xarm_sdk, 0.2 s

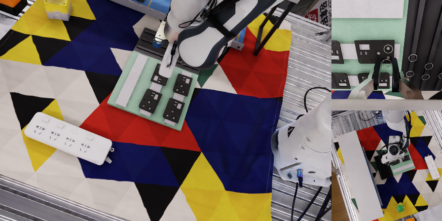R 427 -124 38, 1 0 -100, 1 -100 0, 15. Camera 399 423 743, -1 -49 -87, -94 -30 18
arm.set_servo_cartesian([427.0, -124.0, 38.1, -179.8, -0.3, 0.3])
arm.set_gripper_position(163)

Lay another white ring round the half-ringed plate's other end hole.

arm.set_servo_cartesian([431.1, -127.2, 36.0, -180.3, -0.1, 0.4])
arm.set_gripper_position(108)
